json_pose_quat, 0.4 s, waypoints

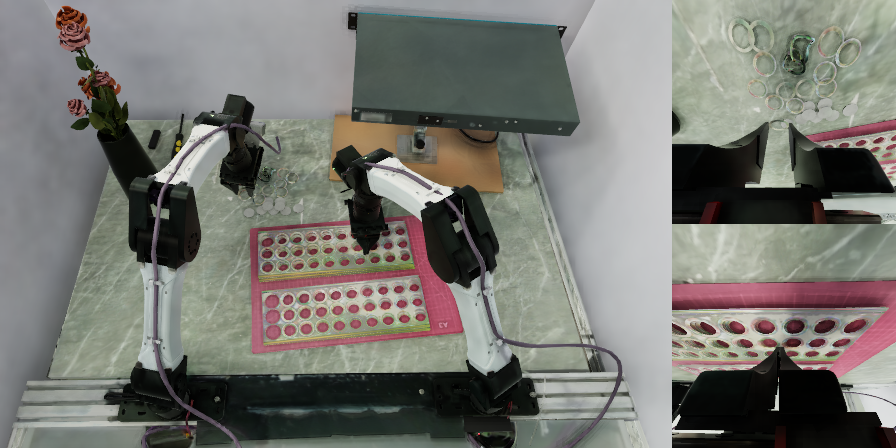R 331 -86 22, -1 -1 -100, 9 -100 1, 0. L 476 203 52, 28 -5 -96, -20 -98 -1, 31. Camera -170 6 949, 52 -2 -85, -2 -100 1
{"right": {"position": [0.331, -0.086, 0.022], "rotation": [0.004, 0.999, 0.046, -0.007], "gripper": 0.000}, "left": {"position": [0.476, 0.203, 0.052], "rotation": [0.010, 0.985, -0.098, 0.145], "gripper": 0.031}}

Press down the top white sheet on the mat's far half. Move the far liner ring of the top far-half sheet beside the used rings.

{"right": {"position": [0.331, -0.086, 0.018], "rotation": [0.004, 0.999, 0.042, -0.010]}, "left": {"position": [0.552, 0.226, 0.072], "rotation": [0.016, 0.960, -0.063, 0.272], "gripper": 0.020}}
